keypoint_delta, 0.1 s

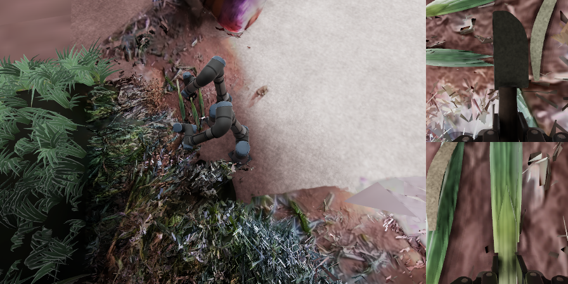R -216 1955 1263, 9 94 -34, -96 0 -26, 22. L -324 1868 949, -12 86 50, 18 52 -84, 22. Camera 1993, 0 92 39, 100 0 0

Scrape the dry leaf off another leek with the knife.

R488501551477500494521501506 L523504528493489517501511480
